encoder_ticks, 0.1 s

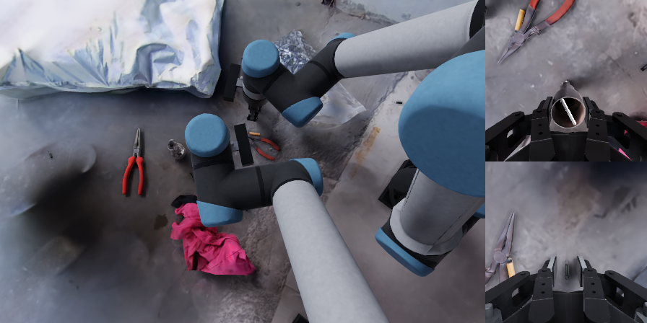R joints -189 -63 125 -151 -90 -35, 493 -196 21, -1 0 -100, 43 -90 0, 26. L joints -223 -68 118 -141 -90 87, 464 1 81, 0 -1 -100, -76 65 0, 37. Camera 334 71 860, 11 -14 -98, -79 -61 0
-103,1330,3467,325,1023,1651,26,-486,1273,3396,449,1023,3043,37

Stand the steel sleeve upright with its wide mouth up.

-103,1331,3467,325,1023,1651,0,-486,1273,3396,449,1023,3043,60
